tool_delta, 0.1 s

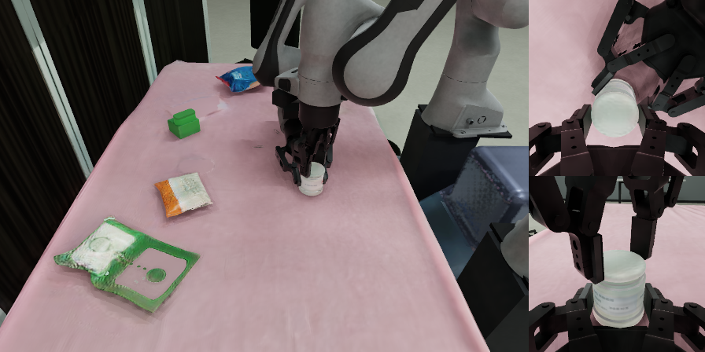R 103 481 578, 13 29 -95, -99 1 -13, 47. L 104 435 569, 1 100 0, 66 -1 75, 46. Camera 507, 0 64 77, 100 0 0

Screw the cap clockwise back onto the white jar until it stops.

R500500500500500500460 L500500509500500500460
